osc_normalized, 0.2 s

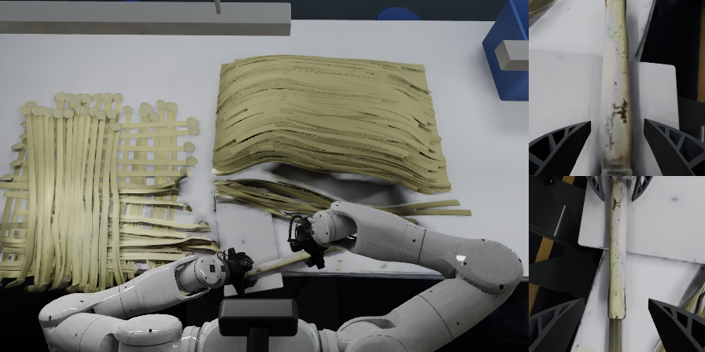R 265 -129 154, -8 25 -97, 95 31 0, 59. L 216 34 41, 17 -55 -82, -96 -29 0, 60. Camera 56 -13 1200, 40 1 -92, 1 -100 -1

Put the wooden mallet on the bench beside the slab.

[0.000, 0.000, 0.000, 0.000, 0.000, 0.000, -0.33, 0.023, 0.019, 0.101, 0.001, 0.008, 0.002, -0.35]
